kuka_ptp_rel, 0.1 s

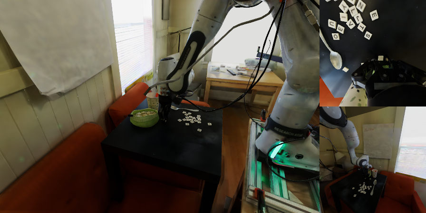R joints -15 31 9 -130 -12 161 2, 523 -39 12, 0 0 -100, -6 100 0, 33. Camera 181 659 518, 42 -78 -47, -88 -48 0

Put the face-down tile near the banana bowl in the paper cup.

GRIP(0.0)
